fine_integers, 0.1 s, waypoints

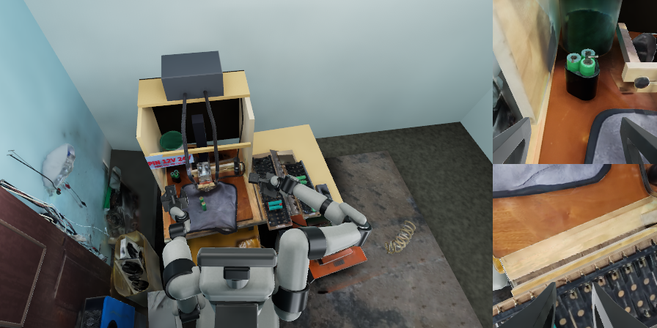R 454 -97 122, 21 41 -89, 97 -17 15, 26. L 453 308 91, 92 23 -33, 25 -97 0, 65. Camera -193 -10 1291, 56 -1 -83, 1 -100 2
45443,-9744,12213,-21825,-18913,-6525,2597,45334,30789,9126,-24278,-3052,-17285,6512

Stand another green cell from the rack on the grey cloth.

50116,-18565,12359,-22064,-22155,-2479,2512,45345,30776,9161,-24225,-2871,-17312,6638
